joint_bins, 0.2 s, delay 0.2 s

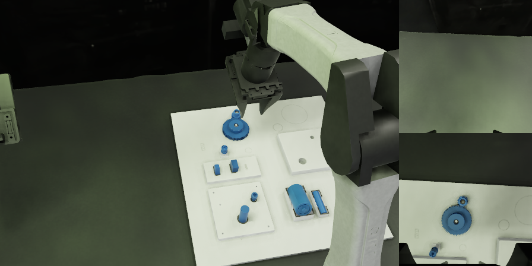R joints 6 113 97 -58 1 4, 400 -210 113, 29 0 -96, 2 -100 0, 40. L joints 1 74 70 -42 0 0, 332 253 215, 70 1 -72, 1 -100 0, 73. Camera -107 12 714, 61 -14 -78, -20 -98 2

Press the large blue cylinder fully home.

129 118 124 120 128 129 136 128 128 128 128 128 128 252
